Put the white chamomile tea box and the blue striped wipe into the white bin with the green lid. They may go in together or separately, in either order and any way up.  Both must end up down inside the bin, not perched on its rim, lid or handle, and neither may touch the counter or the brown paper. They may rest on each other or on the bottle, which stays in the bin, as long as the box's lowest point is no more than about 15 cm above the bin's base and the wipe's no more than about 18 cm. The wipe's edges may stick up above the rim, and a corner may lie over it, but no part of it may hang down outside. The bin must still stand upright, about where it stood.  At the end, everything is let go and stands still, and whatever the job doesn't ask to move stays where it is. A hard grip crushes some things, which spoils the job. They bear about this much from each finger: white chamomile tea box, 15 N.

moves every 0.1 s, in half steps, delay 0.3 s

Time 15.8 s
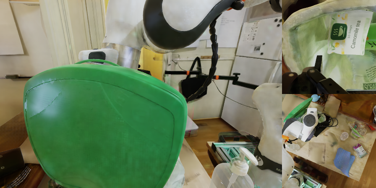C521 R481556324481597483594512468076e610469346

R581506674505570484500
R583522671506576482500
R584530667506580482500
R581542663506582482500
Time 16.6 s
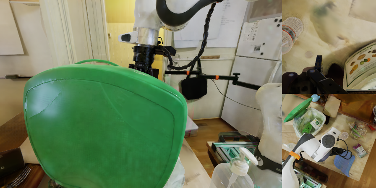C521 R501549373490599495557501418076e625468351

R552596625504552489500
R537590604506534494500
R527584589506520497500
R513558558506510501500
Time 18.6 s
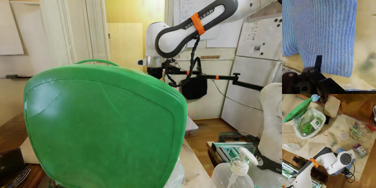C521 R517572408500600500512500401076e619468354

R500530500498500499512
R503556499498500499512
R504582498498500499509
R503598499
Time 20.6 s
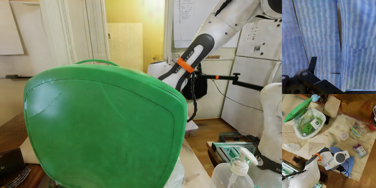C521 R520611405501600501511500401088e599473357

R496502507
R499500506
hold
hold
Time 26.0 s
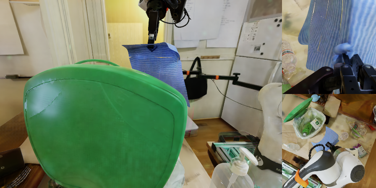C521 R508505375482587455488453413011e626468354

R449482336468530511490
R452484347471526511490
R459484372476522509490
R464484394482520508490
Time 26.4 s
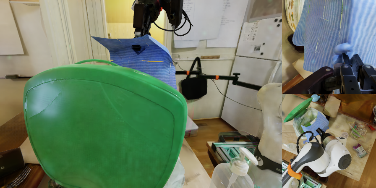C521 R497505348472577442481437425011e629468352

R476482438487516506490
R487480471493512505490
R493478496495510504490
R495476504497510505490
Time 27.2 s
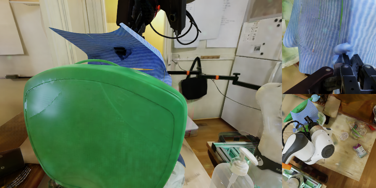C521 R490505325465569436477428435010e632468350

R499496502
hold
hold
hold
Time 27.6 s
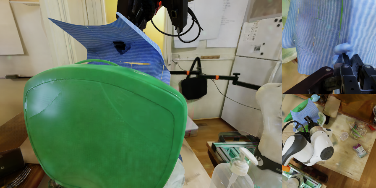C521 R490503326462567437476426437010e634468350

hold
hold
hold
R471506502501494505490
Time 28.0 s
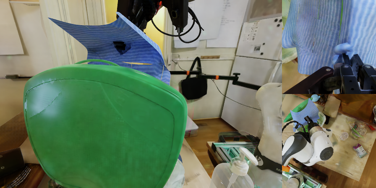C521 R490503326461567437476426437010e634468349

R442512504506488510490
R439532502510484515490
R443550499511480518490
R458540496508484514490
R474522497505488507490
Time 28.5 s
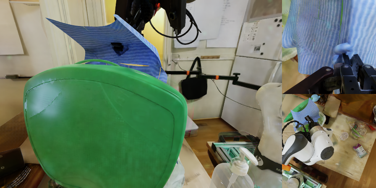C521 R488504326461567437479427436010e633468349

R486504496503492506490
R492494498501494505490
R492490498501496505490
R493492496
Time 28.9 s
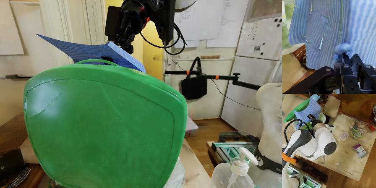C521 R482511326461567437486428432010e627468349

R495492497
R496494500
R496498502
R498500503
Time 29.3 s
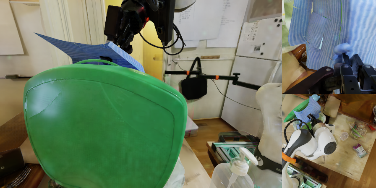C521 R482510326461567437488428431010e627468349

R499504502
R497504501
hold
hold
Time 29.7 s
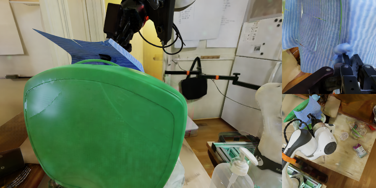C521 R482509326460566437489428431010e627468350

hold
hold
hold
hold
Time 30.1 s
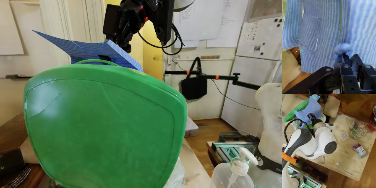C521 R481510326461567437489428431010e626468350

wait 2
R505530496
R507560492
R510590487
R511606481
R515610479501502498490
R519610476
R521606475509504496490
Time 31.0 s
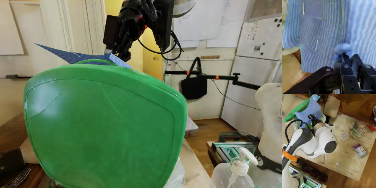C521 R481517325462567437489429431010e625468350

R523606476516504493490
R525606477519504490490
R525608480525506489490
R523602488523506488490
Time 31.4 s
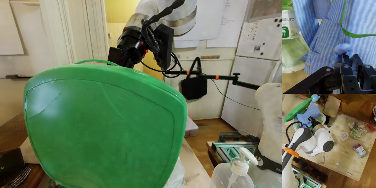C521 R482532322463569438487430430010e624468349

R523592492520506489490
R520566498514506492490
R519550499510504494490
R519540499508504493490
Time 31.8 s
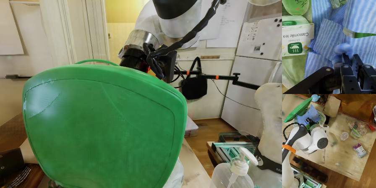C521 R484545319465576445484437424010e623468348

R519538499508502493490
R519536499507502492490
R519536499506502494490
R517532498506502494490
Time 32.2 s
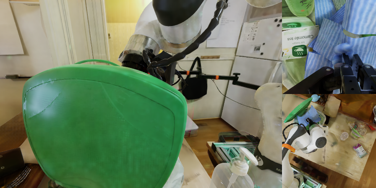C521 R484547319465577447483439423010e623468348

R514526499505502496490
R514524499
R513522501
R515522502
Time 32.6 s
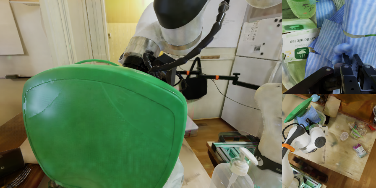C521 R485549319466578448482440422010e623468347

R515520502
R515520502
R513520501
R513520501
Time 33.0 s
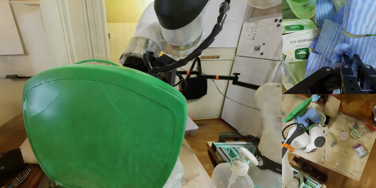C521 R485549318466579448481441422010e623468347

R513520501
R513520501
R513520501
R513520501
R513520501
R513520501
R509512501502500497530
R503504499502500497530
R503504499502500497529
R502502501502500497519
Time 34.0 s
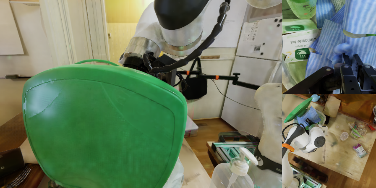C521 R485549318466579449481441422010e623468347

R514466524501500498511
R527430546
R549394575
R570366598
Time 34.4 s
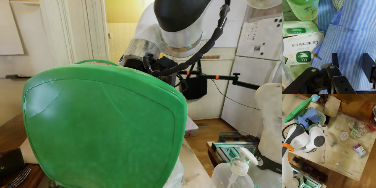C521 R485551318467580449481442421039e623468347

R591364615
R605374621
R608400616
R608420609
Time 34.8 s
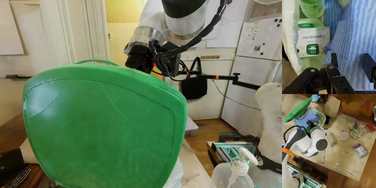C521 R490541328467580450480443420040e629468348

R597438591
R587450578
R562466548
R543476525
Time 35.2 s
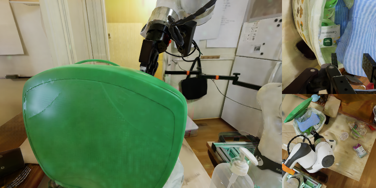C521 R503528345467580450479442421040e642470350

R527484509
R521488503
R519488504
R519486504
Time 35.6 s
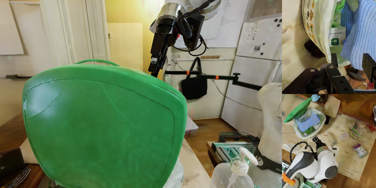C521 R510525353466580450478442421040e648471350

R516484505
R513486505
R507490504
R501496503
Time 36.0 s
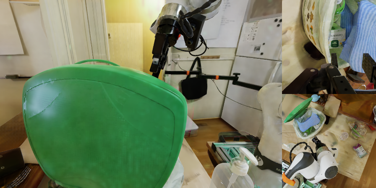C521 R512525352467580450480442421040e648471350

hold
R496502500
R496502500
R496502500
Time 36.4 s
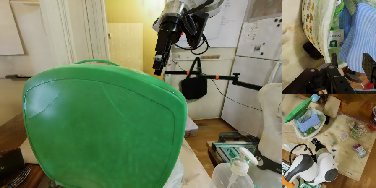C521 R513523353467579449481442421040e650472349

R496502500
R496502500
R496502500
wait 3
R497496501
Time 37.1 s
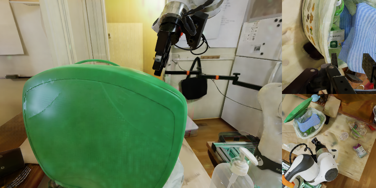C521 R513523353467580449480442421040e649472350

R497496501
hold
hold
hold
hold
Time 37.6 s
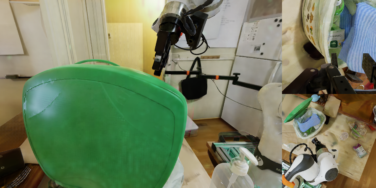C521 R513523353467580449481442421040e649472350

hold
hold
hold
hold
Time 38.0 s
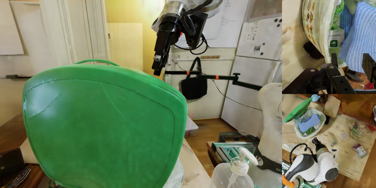C521 R513523353467580449481442421040e649472350

hold
hold
hold
hold
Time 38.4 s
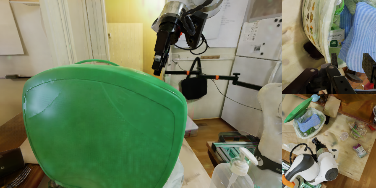C521 R513523353467580449480442421040e649472350

hold
hold
hold
hold
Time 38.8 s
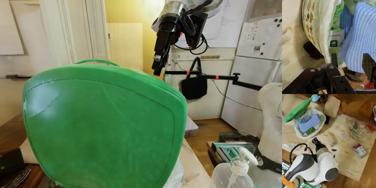C521 R513523353467580449481442421040e649472350

done
